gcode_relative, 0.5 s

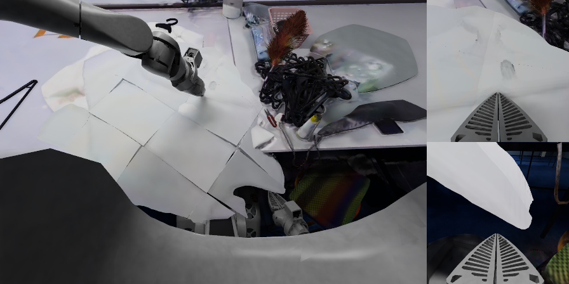R 92 -239 -179, 81 19 -56, 23 -97 0, 0. L 437 82 120, 49 -21 -85, -41 -91 0, 0. Base. Head 0 60. Camera -110 26 653, 50 1 -86, 0 -100 -1

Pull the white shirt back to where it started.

T1 G91 G1 X8.7 Y2.3 Z-6.2
T2 G91 G1 X-0.3 Y-0.3 Z0.1
